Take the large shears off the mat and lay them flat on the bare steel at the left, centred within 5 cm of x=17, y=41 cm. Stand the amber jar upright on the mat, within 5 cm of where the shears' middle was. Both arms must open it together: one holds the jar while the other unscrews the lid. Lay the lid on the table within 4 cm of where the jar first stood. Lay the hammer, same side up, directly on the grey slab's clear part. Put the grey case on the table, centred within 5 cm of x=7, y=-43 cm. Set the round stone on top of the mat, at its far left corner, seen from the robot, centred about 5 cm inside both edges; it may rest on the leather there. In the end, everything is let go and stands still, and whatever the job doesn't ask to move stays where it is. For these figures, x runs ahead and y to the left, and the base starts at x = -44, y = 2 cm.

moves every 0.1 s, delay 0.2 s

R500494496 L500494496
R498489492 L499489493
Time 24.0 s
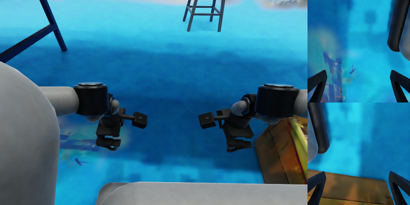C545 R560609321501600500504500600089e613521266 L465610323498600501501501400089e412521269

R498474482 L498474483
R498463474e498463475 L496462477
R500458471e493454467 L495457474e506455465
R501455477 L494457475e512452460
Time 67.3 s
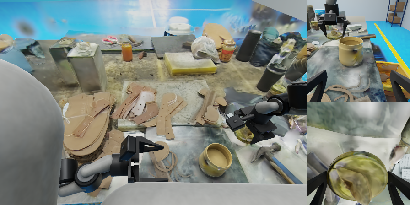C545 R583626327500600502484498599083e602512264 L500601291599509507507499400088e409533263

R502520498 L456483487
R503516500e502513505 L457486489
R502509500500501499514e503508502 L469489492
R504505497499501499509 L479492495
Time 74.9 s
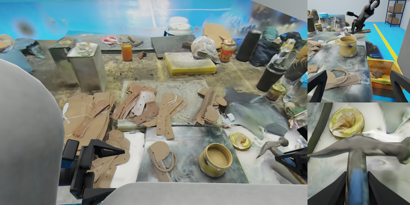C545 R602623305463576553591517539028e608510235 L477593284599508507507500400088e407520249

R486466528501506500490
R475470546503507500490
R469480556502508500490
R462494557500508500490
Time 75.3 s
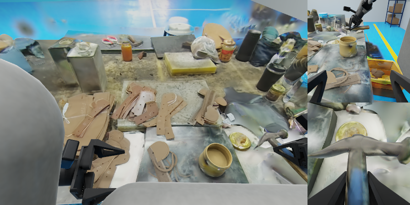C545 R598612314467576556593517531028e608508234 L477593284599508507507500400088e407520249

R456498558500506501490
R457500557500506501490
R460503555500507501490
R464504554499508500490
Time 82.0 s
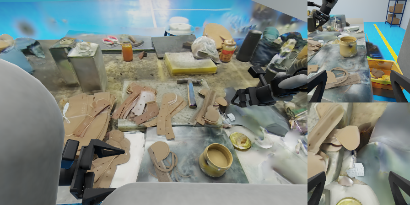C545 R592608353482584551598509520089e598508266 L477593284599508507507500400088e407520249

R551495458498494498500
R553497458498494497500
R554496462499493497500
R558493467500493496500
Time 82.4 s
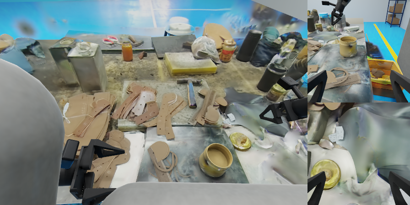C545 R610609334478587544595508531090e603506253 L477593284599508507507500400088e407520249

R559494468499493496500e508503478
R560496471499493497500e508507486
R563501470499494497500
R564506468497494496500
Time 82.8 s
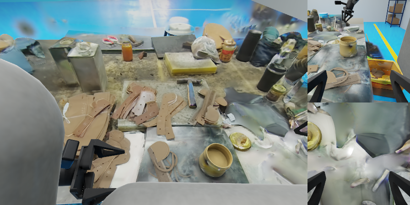C545 R632606323477588542591503542090e605506246 L477593284599508507507500400088e407520249

R562504474498493496500
R556504481498493497500
R548510481497493497500
R528514487498495498500
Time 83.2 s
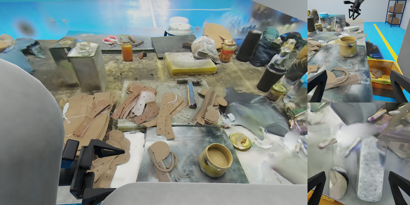C545 R659607310479590538587500549090e607512248 L477593284599508507507500400088e407520249

R514515492498497499500
R503508498
R500501503
R499498503
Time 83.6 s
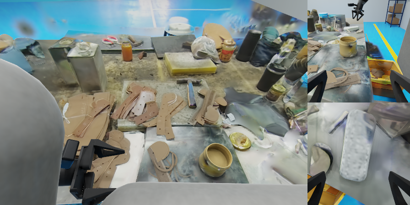C545 R667612305479592534585500553090e609519254 L477593284599508507507500400088e407520249

R500497503
R500497503
R500497503
R499498502
R499498502
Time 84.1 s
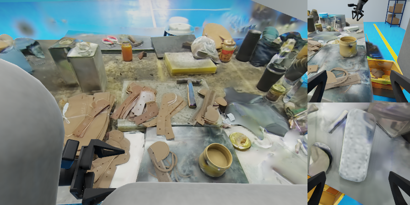C545 R667611306479592534585499553090e609520255 L477593284599508507507500400088e407520249

hold
R497503504500501500500
R494507507500503500500
R490520513500508500500
R484530517500511501500
R485534512499509501500
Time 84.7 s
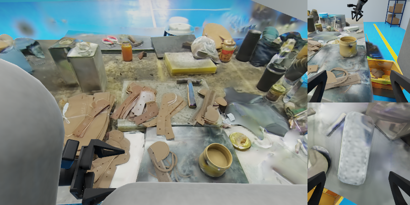C545 R666614309482591537587498549090e609521256 L477593284599508507507500400088e407520249

R490534505499507501500
R497528500499504500500
R500524496
R503518497
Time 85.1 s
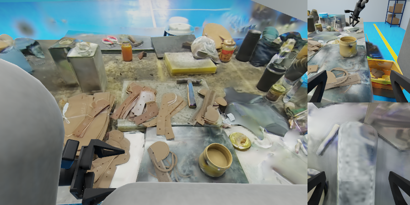C545 R661626314483591538591500540090e608526260 L477593284599508507507500400088e407520249

R502515498
R501509499500501499460
R501503498500501499460
R502500499500501500460
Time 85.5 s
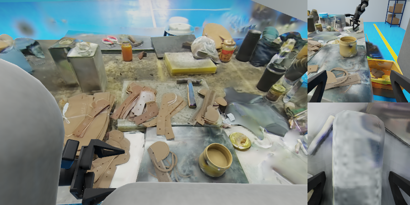C545 R662632313484591537592500540076e608530262 L477593284599508507507500400088e407520249

R501499499500500500460
R501499499500500499460
R501499498499500499460
R502494497
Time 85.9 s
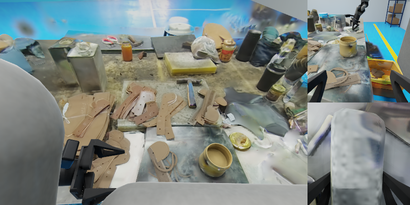C545 R662632313484591538592499540067e608530262 L477593284599508507507500400088e407520249

R502488498
R501477497
R504467494
R505469495
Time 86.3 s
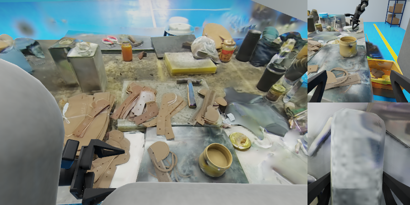C545 R661629313484591538592500540067e608527261 L477593284599508507507500400088e407520249

R504477497
R499491497
R498498498
R499500498
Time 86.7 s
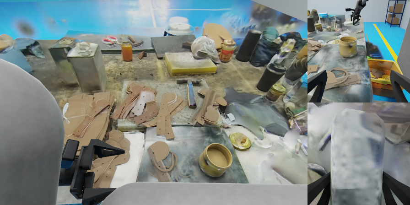C545 R663620312485591538592498539067e609521257 L477593284599508507507500400088e407520249

R499500498
R499500498
R499500498
hold
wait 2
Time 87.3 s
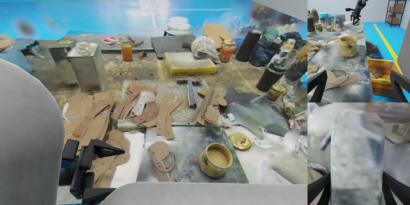C545 R663620312485591538592499540067e608521256 L477593284599508507507500400088e407520249

hold
R499493499
R497487499
R485480497501498500490
R473476494501497500490
R459481491502497499490
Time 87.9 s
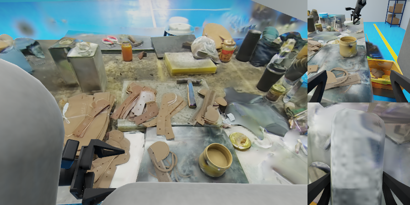C545 R659617310483592536591501541067e608516252 L477593284599508507507500400088e407520249

R451485491503497499490
R444491488502496500490
R445492488502496499490
R445494489502497499490
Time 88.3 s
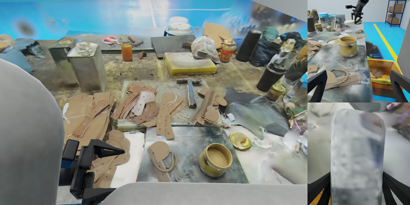C545 R638613305480592535589501546067e606507238 L477593284599508507507500400088e407520249

R444495489502497499490
R448506489502496499490e500501478
R452516490502496500490
R469534487
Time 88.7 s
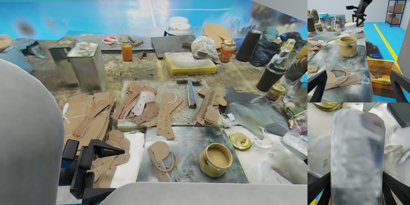C545 R614613301479591536586499552067e604505229 L477593284599508507507500400088e407520249

R479544487
R490535497
R496525501
R501517501e507511513
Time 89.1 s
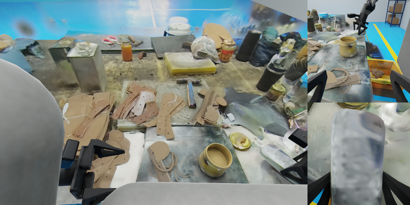C545 R604627296478591534585500553067e606508233 L477593284599508507507500400088e407520249

R502513501e506510508
R502509495499500500519
R501507491498500500519
R501501500500500500517
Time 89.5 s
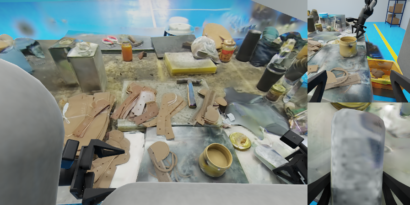C545 R604632297478591534585500553067e608511239 L477593284599508507507500400088e407520249

R501499502
R501499502
R501499502
R501499502
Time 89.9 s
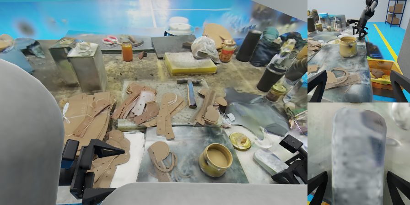C545 R604632297478591534585501553084e608511239 L477593284599508507507500400088e407520249

hold
hold
hold
hold
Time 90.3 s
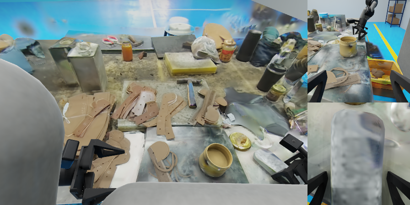C545 R604632297478591534585500553084e608511238 L477593284599508507507500400088e407520249

hold
R500494500
R500489500
R502476499499501499500
R500466499498500498500
R515464500495501496492
R530468500492503494492
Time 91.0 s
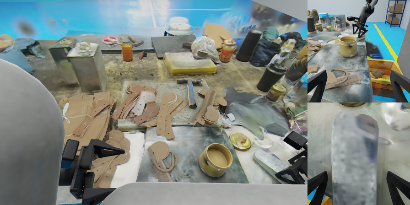C545 R605625297480592533585500553084e607508233 L477593284599508507507500400089e407520249

R545476501490504493500
R555484498489504492500
R560492496487505492500
R555496497487504493500
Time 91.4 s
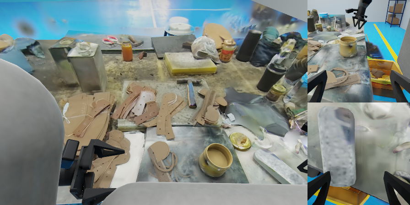C545 R623615296490597521588499548075e605505229 L477593284599508507507500400089e407520249

R549499499488503494500
R541502495489503495500
R527503496492502497500
R516501499495500498500
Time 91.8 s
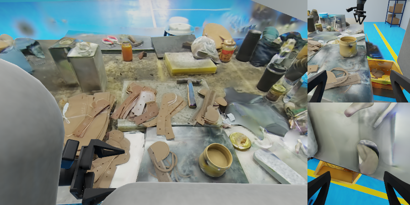C545 R644613294499600505590499543075e606506236 L477593284599508507507500400089e407520249

R505501498497500499500
R501501498
hold
hold
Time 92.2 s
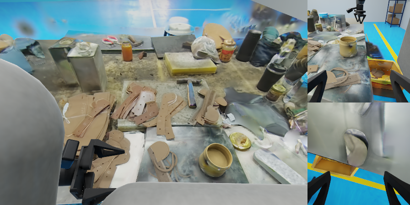C545 R648614294500600502591499542075e607507240 L477593284599508507507500400089e407520249

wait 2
R498507501
R498514502
R498530503500498500500
R498541504
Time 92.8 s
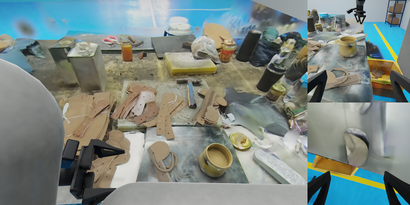C545 R648616294501600500591499542075e607509243 L477593284599508507507500400089e407520249

R496540501
R496532500
R499522501
R501517501
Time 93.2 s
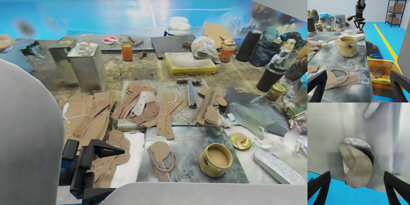C545 R647631295501600500590499544075e609515250 L477593284599508507507500400089e407520249

R500509501500499500460
R500502501500499500460
R500498502501500500460
R501498502501500500460
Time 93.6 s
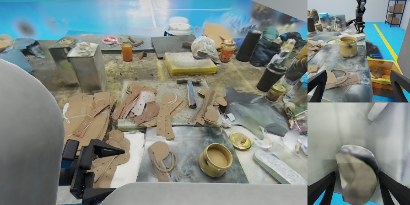C545 R647636294501600500590500544048e609518253 L477593284599508507507500400089e407520249

R501498501501500500460
R501498501501500500460
R501494501
R500489501
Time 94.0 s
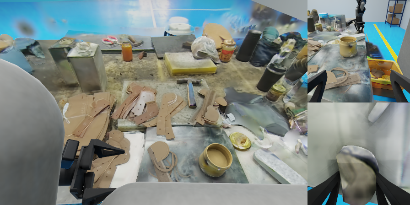C545 R647636295500600500590500544048e609518253 L477593284599508507507500400089e407520249

R500477502
R500470499
R502474499
R502481499
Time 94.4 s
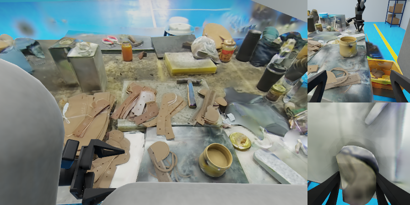C545 R647629296500600501590499544048e609515250 L477593284599508507507500400089e407520249

R499491498
R498497498
R499499498
R499499498
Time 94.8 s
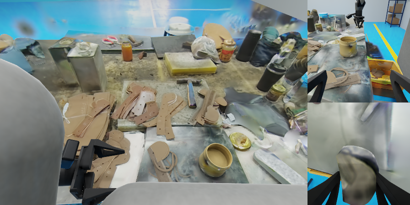C545 R648624296501600502590498544048e608512247 L477593284599508507507500400089e407520249

R499499498
R499499498
R499499498
hold
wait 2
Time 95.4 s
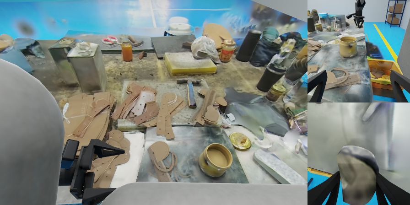C545 R647624296501600501590499544048e608512247 L477593284599508507507500400089e407520249

hold
R499492500499498500490
R499485500499497500490
R494468504501494500490
R488456505501490500490
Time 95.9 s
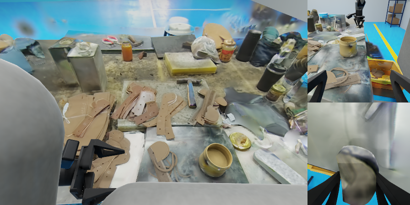C545 R647622295500600500589500546048e608510244 L477593284599508507507500400089e407520249

R470455509502488500490
R455460513502487499490
R440476515501485500490
R438487517502485500490
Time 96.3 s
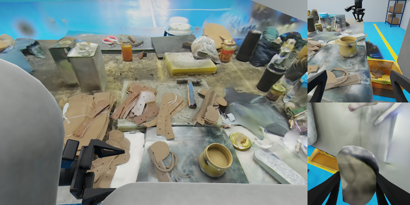C545 R635607296500600499580500560048e605504235 L477593284599508507507500400089e407520249

R437496514501485500490
R437498514501485500490
R436498516501485500490
R435498516501485500490
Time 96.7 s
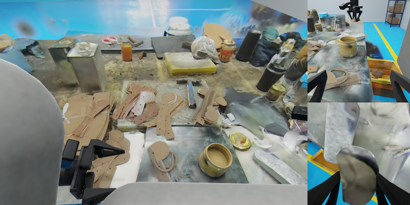C545 R610604302500600500566500575048e604502234 L477593284599508507507500400089e407520249

R433499514500485500490
R433498516501484500490
R432500514500484501490e497506540
R432502512499485501490e495510545
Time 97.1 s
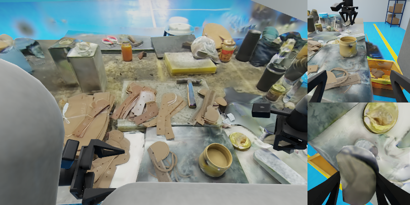C545 R584603309501600501549498587048e603502245 L477593284599508507507500400089e407520249

R432504509499485501490
R432505508499485500490
R429502511499484501490
R429501511499484501490
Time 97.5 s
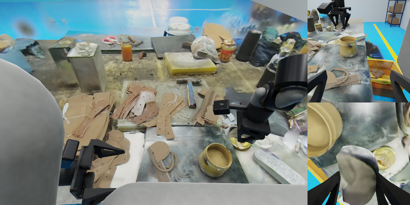C545 R558603315501600501530498595048e599504262 L477593284599508507507500400089e407520249

R431502510499485501490
R433502512500485500490
R432502511500485500490e460519543
R430502510499485501490e456518539
